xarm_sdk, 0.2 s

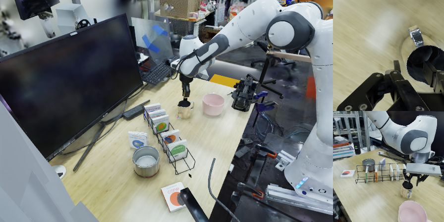R 635 -140 112, 2 -4 -100, -61 79 -4, 36. Camera 189 731 798, 42 -65 -63, -84 -55 0
arm.set_servo_cartesian([634.7, -139.5, 112.2, -177.6, -0.2, -142.6])
arm.set_gripper_position(366)

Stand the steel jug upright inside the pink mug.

arm.set_servo_cartesian([640.3, -140.3, 74.7, -177.3, 0.3, -143.3])
arm.set_gripper_position(359)
